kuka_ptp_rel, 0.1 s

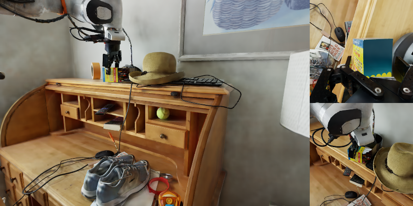R joints -5 34 2 -50 15 94 62, 752 25 472, 16 28 -95, 89 38 26, 88. Camera 233 -665 473, 77 61 -19, 62 -78 1

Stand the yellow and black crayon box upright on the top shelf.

PTP_REL {A1 -0.10, A2 0.19, A3 0.14, A4 0.34, A5 -0.13, A6 -0.22, A7 -0.16}
